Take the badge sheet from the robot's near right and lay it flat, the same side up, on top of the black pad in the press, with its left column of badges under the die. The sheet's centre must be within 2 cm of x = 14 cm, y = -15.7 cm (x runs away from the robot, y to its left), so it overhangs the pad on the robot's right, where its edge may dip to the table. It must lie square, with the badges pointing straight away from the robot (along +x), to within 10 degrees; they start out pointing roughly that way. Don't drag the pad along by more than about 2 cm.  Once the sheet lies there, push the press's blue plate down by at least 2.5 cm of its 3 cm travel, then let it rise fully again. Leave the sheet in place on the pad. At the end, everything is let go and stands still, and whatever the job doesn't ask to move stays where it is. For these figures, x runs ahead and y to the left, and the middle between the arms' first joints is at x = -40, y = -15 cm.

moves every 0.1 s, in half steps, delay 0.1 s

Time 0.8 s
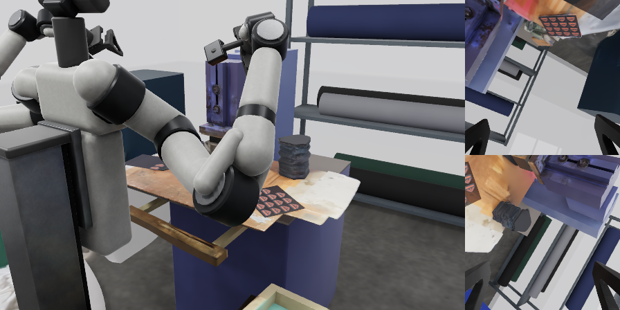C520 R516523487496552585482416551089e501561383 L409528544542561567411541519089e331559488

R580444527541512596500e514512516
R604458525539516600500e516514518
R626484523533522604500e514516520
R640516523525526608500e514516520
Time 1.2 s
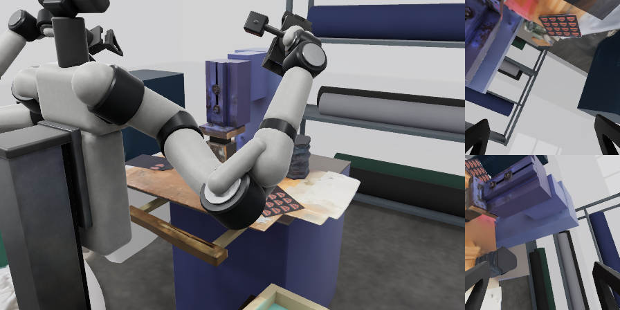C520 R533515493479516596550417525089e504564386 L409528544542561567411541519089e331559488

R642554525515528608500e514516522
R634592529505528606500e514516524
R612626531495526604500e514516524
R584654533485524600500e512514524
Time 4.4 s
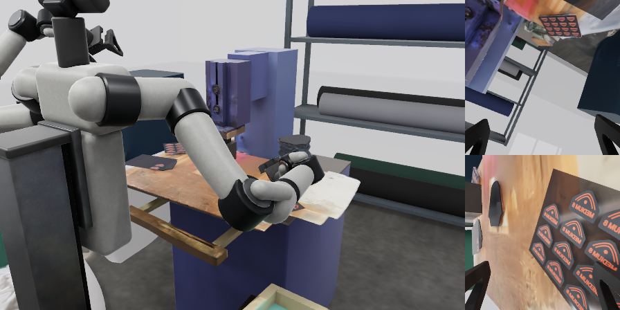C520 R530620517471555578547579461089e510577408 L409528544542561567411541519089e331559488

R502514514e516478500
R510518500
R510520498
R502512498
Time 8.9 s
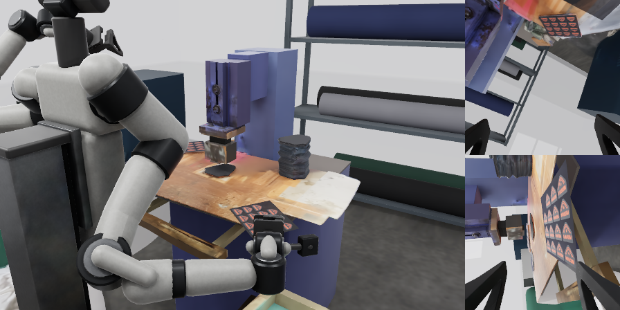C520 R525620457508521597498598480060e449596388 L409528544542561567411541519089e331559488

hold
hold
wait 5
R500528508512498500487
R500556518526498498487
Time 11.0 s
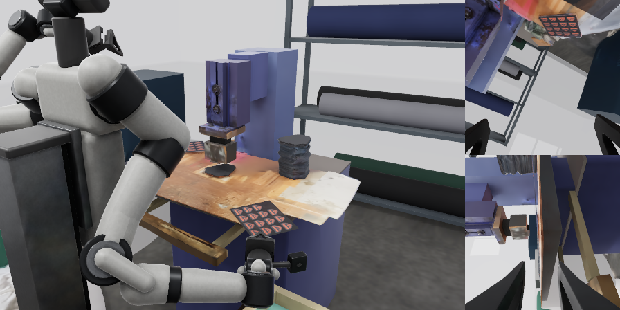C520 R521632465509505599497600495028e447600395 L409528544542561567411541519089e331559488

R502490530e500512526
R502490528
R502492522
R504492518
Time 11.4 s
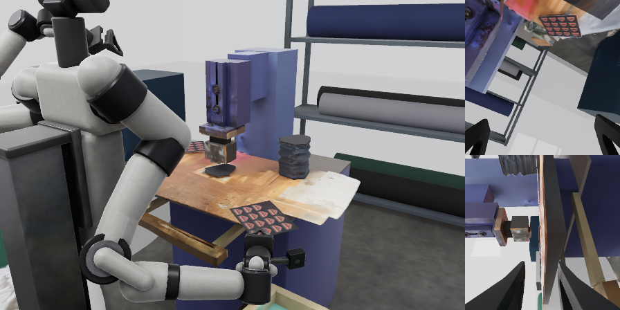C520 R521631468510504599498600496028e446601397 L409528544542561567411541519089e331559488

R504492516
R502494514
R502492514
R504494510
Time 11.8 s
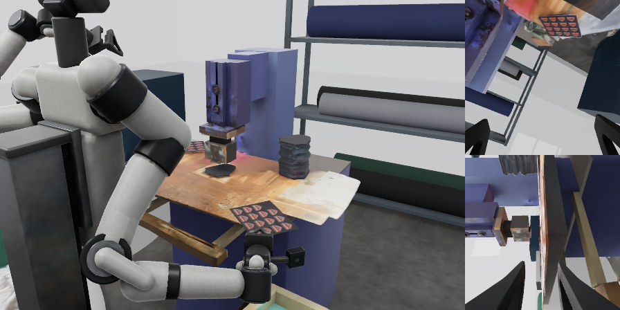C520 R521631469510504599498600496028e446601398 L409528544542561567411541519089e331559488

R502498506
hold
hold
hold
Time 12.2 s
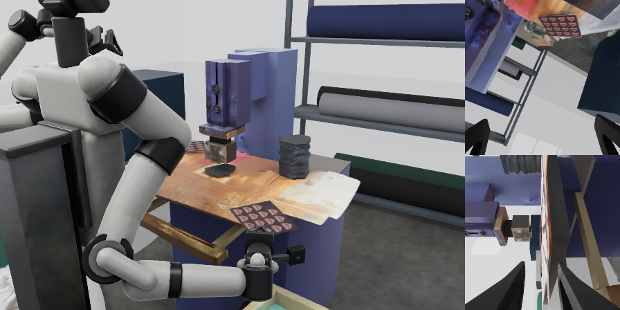C520 R521630470509504599499600497028e447601398 L409528544542561567411541519089e331559488

hold
R500500500500500500472
R500500500500500500472
R500500500500500500487
hold
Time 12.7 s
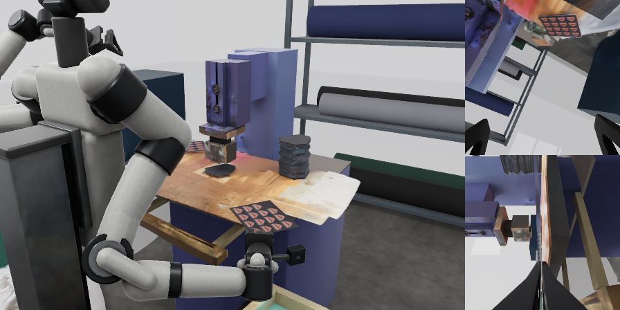C520 R521630470509504599499600496001e447601398 L409528544542561567411541519089e331559488

hold
hold
R500470508498490498499
R498438516494480498499
R502422530494476496499
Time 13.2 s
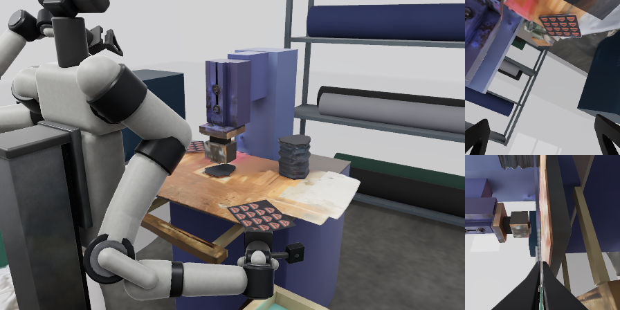C520 R520628471504506600498600494001e449601398 L409528544542561567411541519089e331559488

R504428538494476494500e558492481
R499458554496478496500e566482459
R493490562490478498500
R493502566492480500500
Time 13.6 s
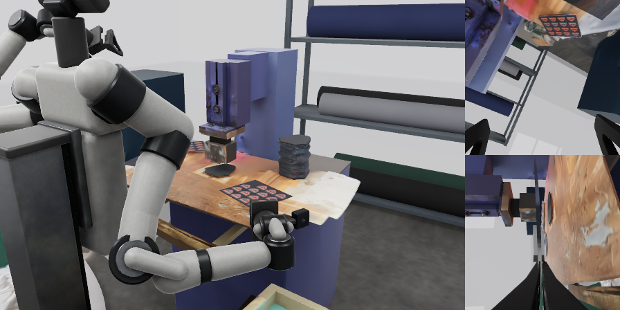C520 R519616481487510599503599490001e460601397 L409528544542561567411541519089e331559488

R504494542498488498500e554486485
R508494542496488498500e562480483
R497502554492482500500
R495502572494480500500
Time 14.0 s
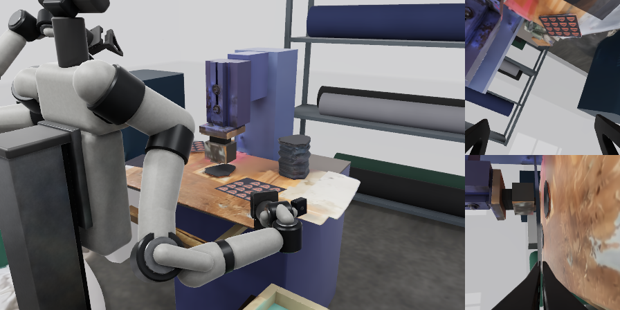C520 R518617491476514596504599487001e471598396 L409528544542561567411541519089e331559488

R508492548498490496500
R508496546496490496500e564476507
R501506556492484500500e580468515
R501500566492480498499
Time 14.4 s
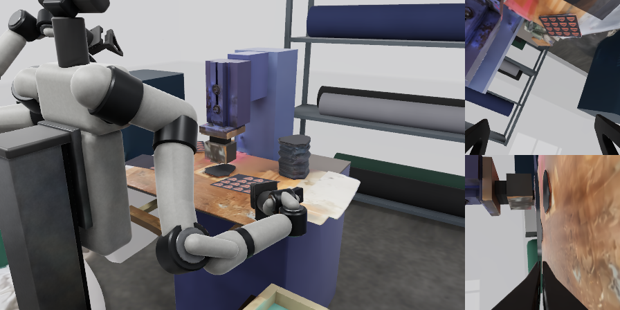C520 R516617503465517592506599484001e483596401 L409528544542561567411541519089e331559488

R514492548496490494499
R510496538496492496499
R506504534496492500499e544478524
R504502534496490498499e544474524
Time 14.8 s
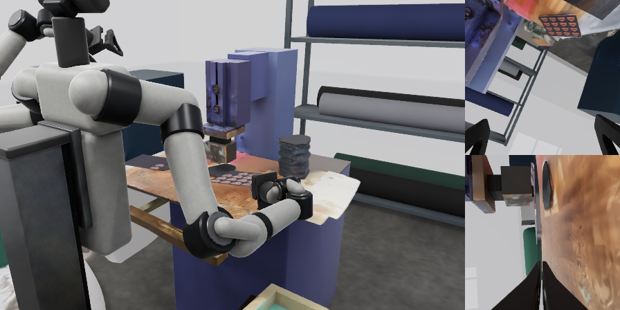C520 R516616513456520588508598482001e494592408 L409528544542561567411541519089e331559488

R510496528498494496499
R510496524498496498499
R502500518
R504500514498498500499
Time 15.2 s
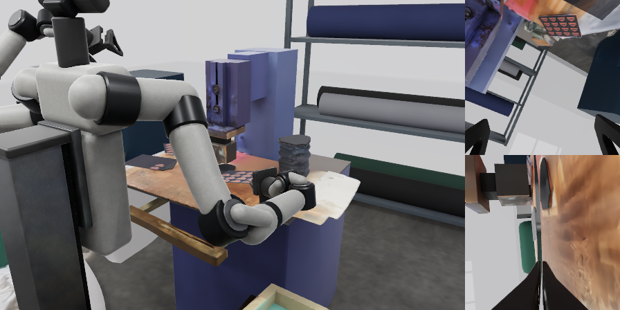C520 R516616519452522585511597481001e500589412 L409528544542561567411541519089e331559488

R502502514498496500499e520486512
R504502516e520484514
R506498514500496500499
R510500508
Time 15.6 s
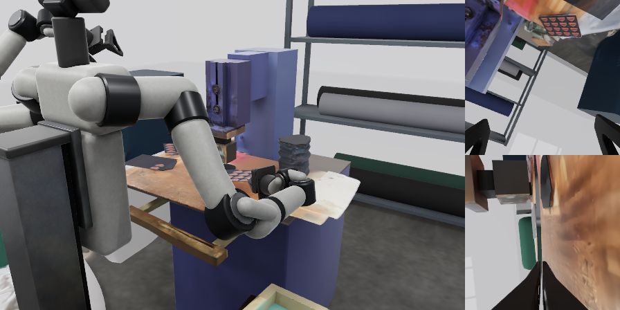C520 R515616522449523583511597480001e503587415 L409528544542561567411541519089e331559488

R506500504
hold
hold
hold
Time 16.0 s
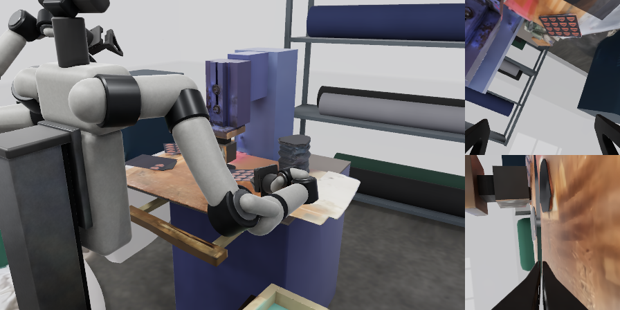C520 R517616523450523583512597480001e504586416 L409528544542561567411541519089e331559488

hold
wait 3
R492502526
R483504554
R479498570
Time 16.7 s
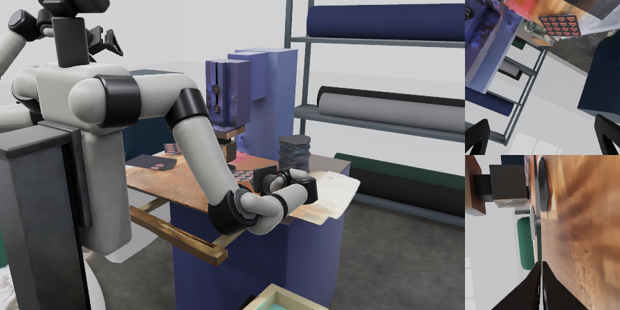C520 R515617525448523582512597480001e504586418 L409528544542561567411541519089e331559488

R487496572
R487498570
R483500570e506492552
R485502558e506490540
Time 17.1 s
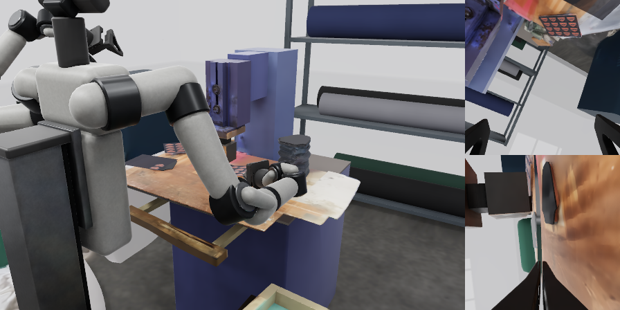C520 R511618538448523582511597480001e504587429 L409528544542561567411541519089e331559488

R492500544
R494504534
R488506528
R494506516500502500514
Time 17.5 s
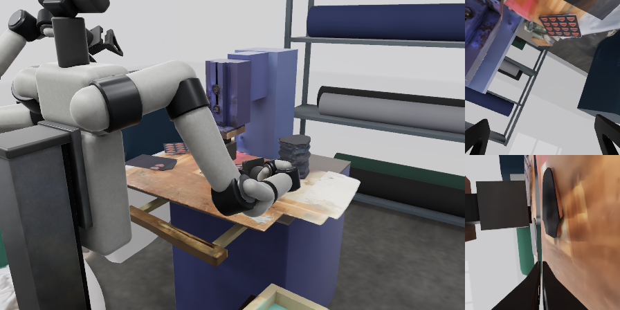C520 R508620546448524582512597480001e504585435 L409528544542561567411541519089e331559488

R502504508500502500511
R506504504494502496520
R504502504488502492513
R502500504486502492520
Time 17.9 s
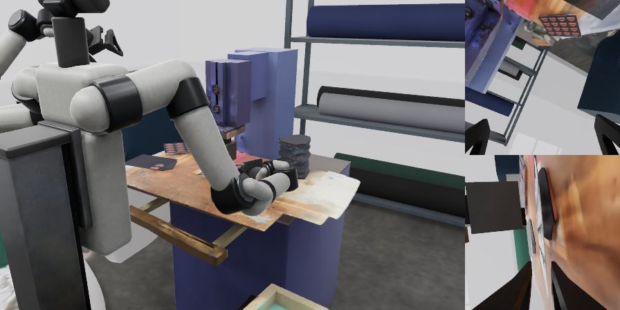C520 R508622547449528581514596476020e504585436 L409528544542561567411541519089e331559488

R500496506488502492513
R500498506488502490519e526472496
R500498506486502490513e532462496
R510496504486502488519
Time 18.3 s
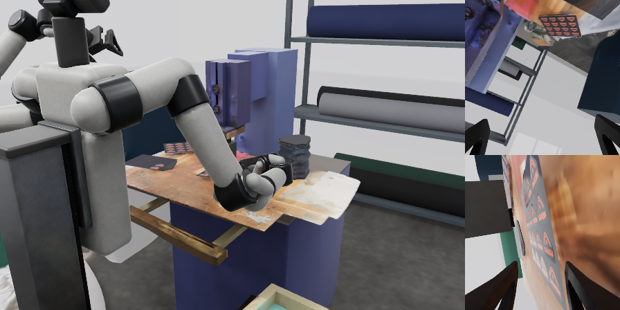C520 R505624548450539578519592466044e506583437 L409528544542561567411541519089e331559488

R514496506488502488514
R514494490494502494508e526466490
R518494470e532460470
R534496458
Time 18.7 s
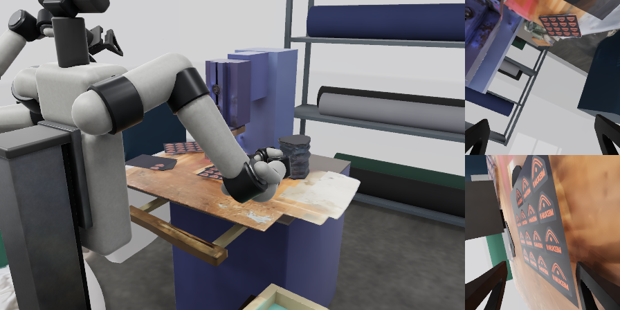C520 R506624546452547574524588460060e510577436 L409528544542561567411541519089e331559488

R534494464
R518492476
R510478478e524462478
R506466476e528448472
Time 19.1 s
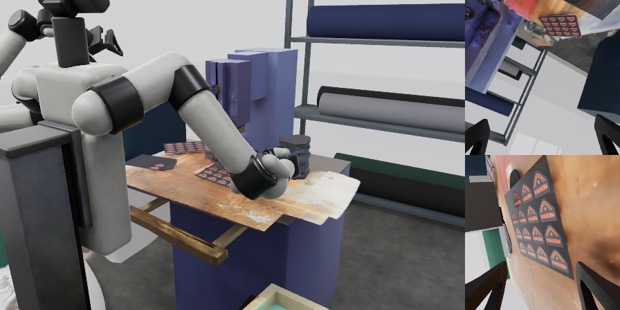C520 R511622541454547575525588460060e515572430 L409528544542561567411541519089e331559488

R512472484
R516476502
R506492504
R502496504
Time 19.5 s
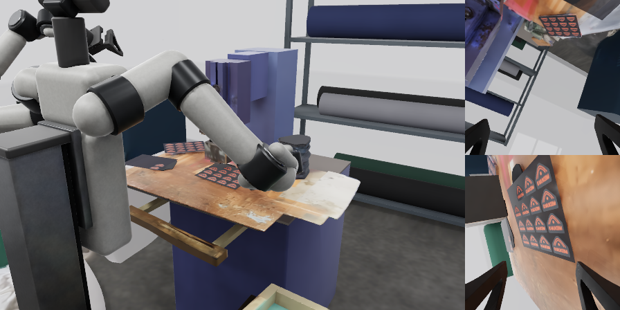C520 R512619537453548574524588459060e518567427 L409528544542561567411541519089e331559488

R502496504
R502496502
R502496502
hold
hold
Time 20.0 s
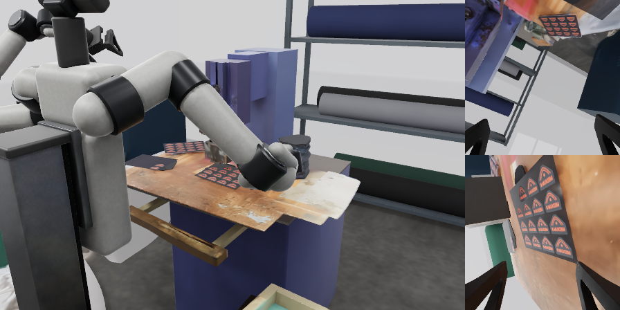C520 R512618538453547575524588459060e518567427 L409528544542561567411541519089e331559488

hold
R492460518500488492483
R484420538502474484483
R481386554506468478474
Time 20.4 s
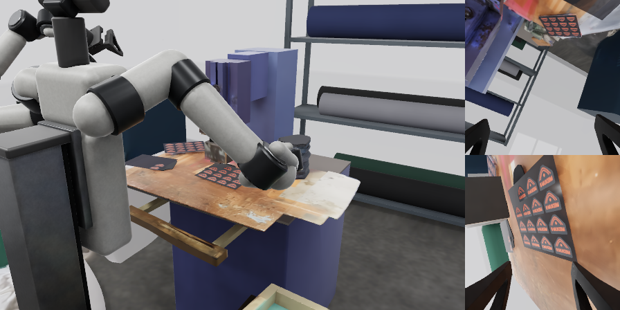C520 R512615539452549572528587459046e518564429 L409528544542561567411541519089e331559488

R483382558506468476484e519416568
R486396548504470478476e513410570
R484394548504470476485
R473416556504476482485
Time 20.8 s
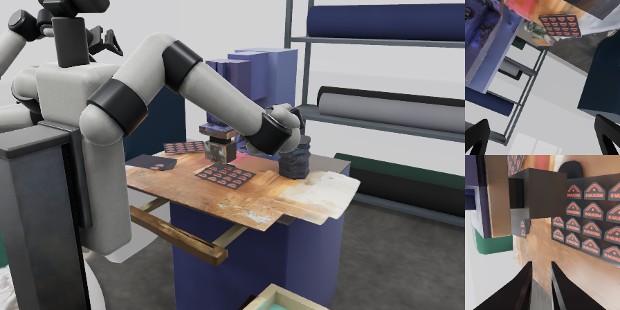C520 R508594549444554563548583471011e521552442 L409528544542561567411541519089e331559488

R461440558502482486495
R449476556500490492500e481458558
R449490554e482460550
R466496540
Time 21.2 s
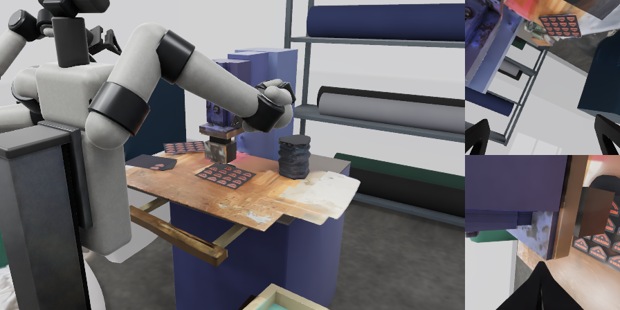C520 R500584559442557558556580477000e518544454 L409528544542561567411541519089e331559488

R484502522
R498512510
R506520502e498470504
R504522500e498468502
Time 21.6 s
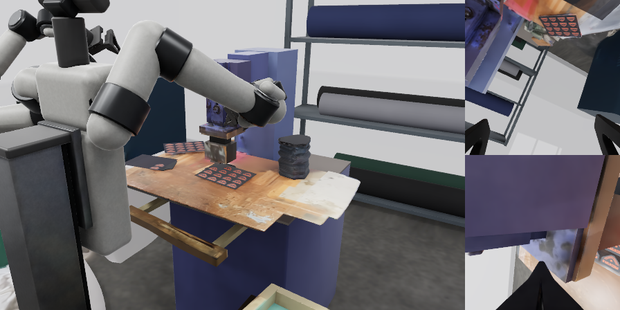C520 R496585564442557558556580478000e516542459 L409528544542561567411541519089e331559488

R506514498
R510508502
R506514500
R508518498
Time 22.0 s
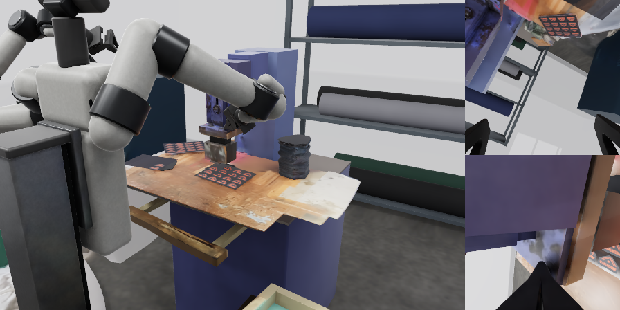C520 R495587564441557557557580478000e516539459 L409528544542561567411541519089e331559488

R508526498e498490502
R508530498e496490504
R508538496
R508542496
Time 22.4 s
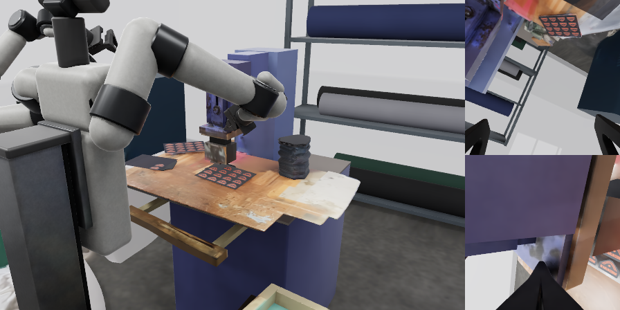C520 R496588565441555559556581480000e516538459 L409528544542561567411541519089e331559488

R506540494
R506544492
R506548490
R504554490494502500500
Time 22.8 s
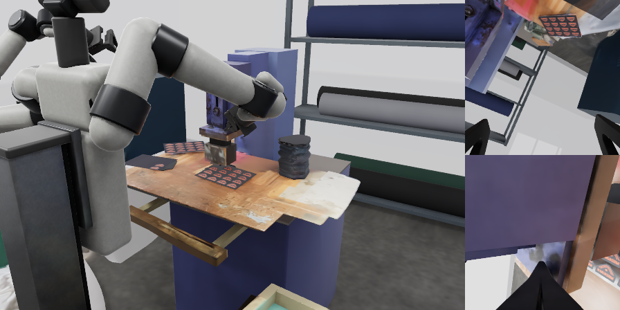C520 R496589566442555559557580481000e515539460 L409528544542561567411541519089e331559488

R504554488494502500500
R504552488494502498500
R504552488494502498500
R506550488492502498500
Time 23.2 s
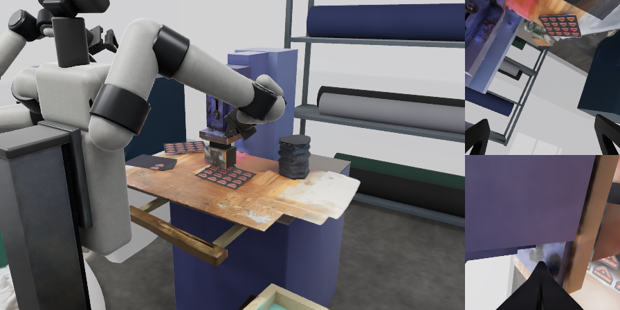C520 R496592566442555560556580481000e515540460 L409528544542561567411541519089e331559488

R504548488492502498500
R504542488492502498500
R504540486494502498500
R504540486494502498500
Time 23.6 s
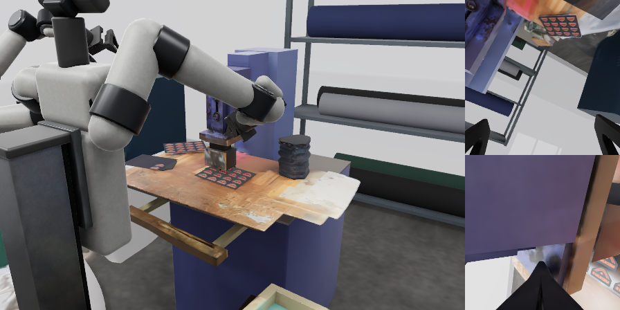C520 R496593566442555560556581481000e515541461 L409528544542561567411541519089e331559488

R504540486492500498500
R502538486492500498500
R504538486492500498500
R504538486492500498500
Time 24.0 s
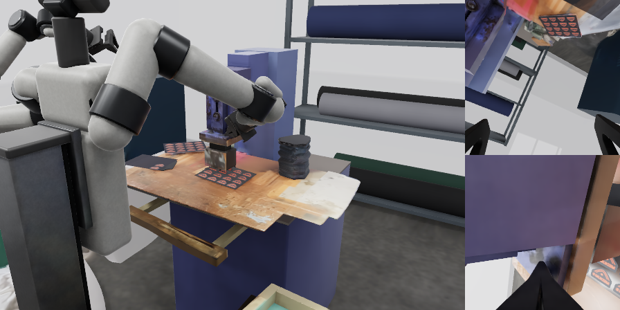C520 R496594566442555560556581481000e515541461 L409528544542561567411541519089e331559488

R504538486492502498500
R504538484492502498500
R504538484494500496500
R500538486494500498500
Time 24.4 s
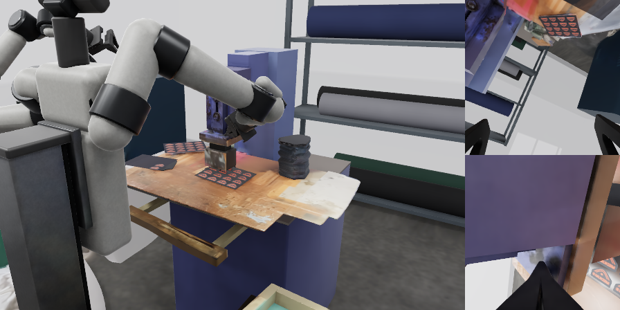C520 R496594566442555560556581481000e515541461 L409528544542561567411541519089e331559488

R500538486494500498500
R500536486492500498500
R500536486492500498500
R502538486492502498500
R504538484492502498500
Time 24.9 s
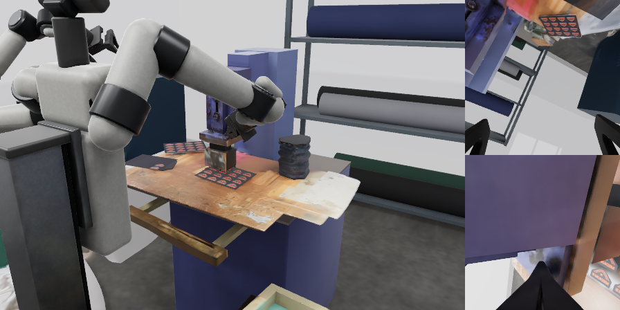C520 R496594566442555560556581481000e515541461 L409528544542561567411541519089e331559488

R500500500500500500500
R500500500
R502504498
R502514494
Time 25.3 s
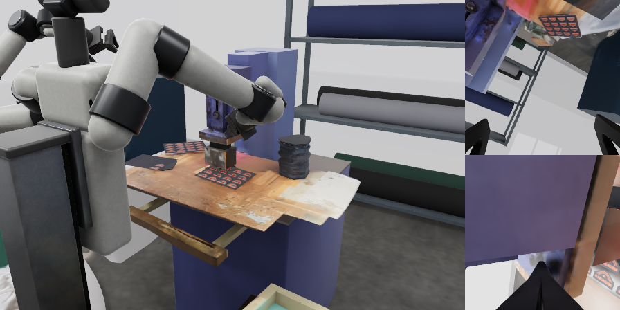C520 R496592567441553561555581482000e515541461 L409528544542561567411541519089e331559488

R502518492
R500518492
R502524490
R502530490
R500536490
R502536490494500498500
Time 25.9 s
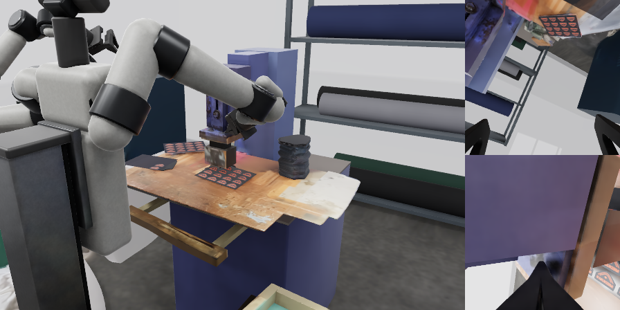C520 R496592567441553561555582483000e515541461 L409528544542561567411541519089e331559488

R502540488494502498500
R502546486494502498500
R500546486494500498500
R498544484492498498500
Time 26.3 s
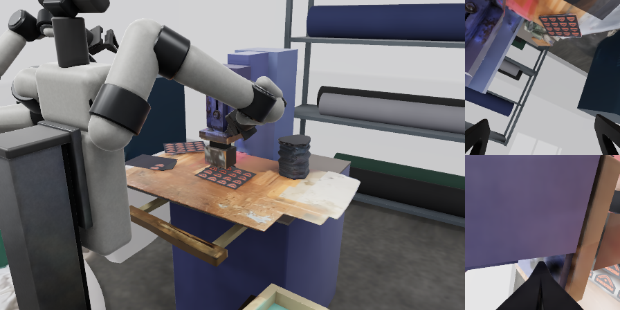C520 R496592568442552562555582484000e515541461 L409528544542561567411541519089e331559488

R500544482492500498500
R502542484492500498500
R500542482492500498500
R500542482492500498500
R500542484492500498500
R498542484492500498500
R498542484492500498500
R500542484492500498500
R500542484492500498500
R500542484492500498500
R500542482492500498500
R500542482492500498500
R500540484492500498500
R500500500500500500500
hold
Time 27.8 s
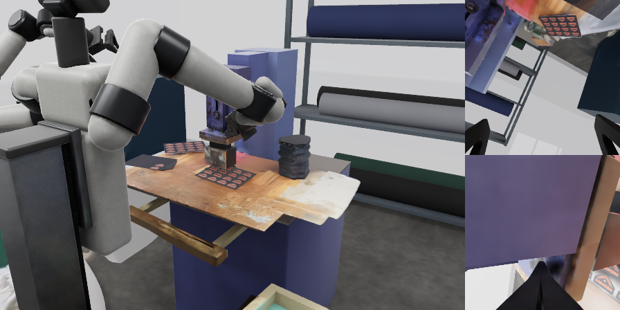C520 R496592568441552562555582484000e515541461 L409528544542561567411541519089e331559488

R502506498
R502514496
R502518492
R502516492
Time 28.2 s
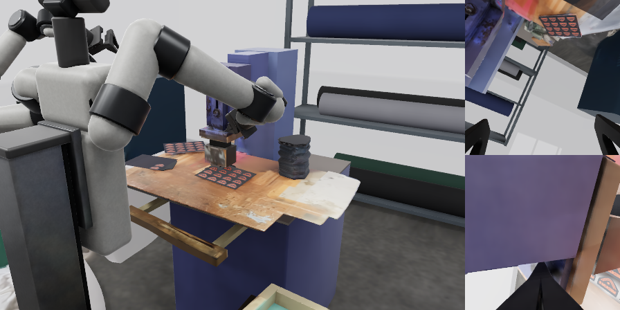C520 R497590568441550563555582485000e515541461 L409528544542561567411541519089e331559489

R500518492 L522518510500500500489
R500518492 L546534520500500500489
R502518492 L558546523498502500494
R502518494 L556542523500502500490
R500518494 L556544523500500500490
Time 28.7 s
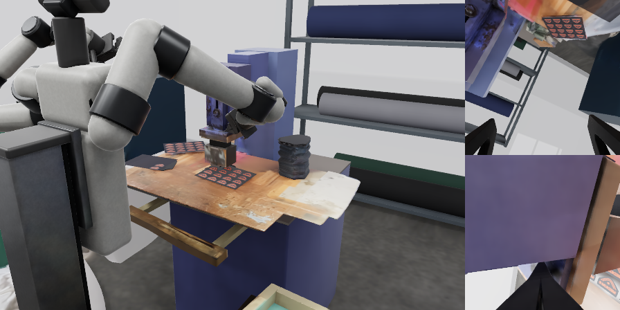C520 R497590568441550563555582485000e515541461 L417534548542560568411542518075e331557491

R500516492 L556544521500502502494
R502518492 L556548521498502502489
R502518492 L558546521498502502489
R500516494 L558546521500502502494
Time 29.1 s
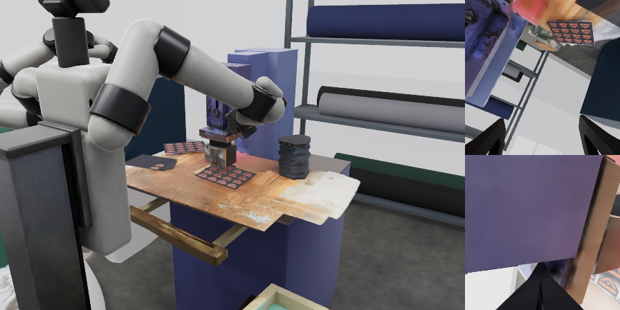C520 R497590568441550563555582485000e515541461 L428542554542560568411542518059e330551495

R500516494 L558548521500502502489
R500516492 L558552519498502502489
R502516492 L558548519498504500495
R500516494 L560546519498504500490
